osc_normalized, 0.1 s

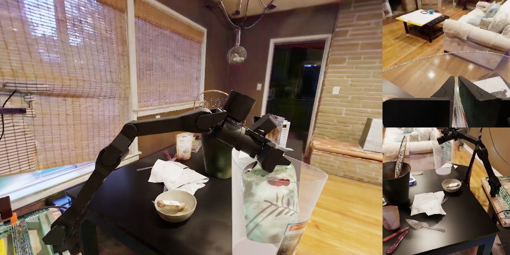R 419 -457 327, 56 -72 -41, -76 -64 8, 4. Camera -82 -591 516, 71 67 -23, 69 -72 3

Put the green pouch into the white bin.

[0.017, 0.007, -0.013, -0.012, 0.019, 0.033, 1.00]
